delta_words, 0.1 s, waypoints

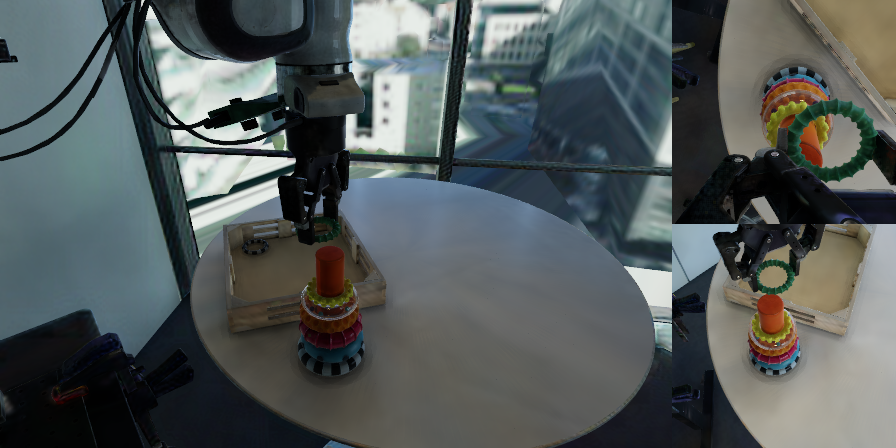R -29 271 486, -2 100 -1, 46 2 89, 63. Camera 487, -1 48 88, 100 1 0

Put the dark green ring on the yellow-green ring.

R right 10 up 3 near 18 tipaway 1 ccw 1 tipright 2 close 40
